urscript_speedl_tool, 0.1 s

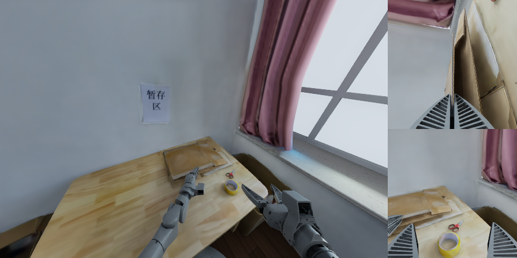R 287 464 293, 0 39 92, 100 0 -1, 119. L 30 670 566, 31 19 93, 9 97 -23, 2. Base. Camera 762, 0 50 87, 100 0 0

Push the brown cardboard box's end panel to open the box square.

speedl(in_tool([0.000, 0.000, 0.000, 0.00, 0.00, 0.00]), a=5) # right
rq_move(2) # right
speedl(in_tool([0.024, -0.109, -0.049, -0.26, -0.03, -0.18]), a=5) # left
rq_move(255) # left
set_base([0.000, 0.000, 0.00])
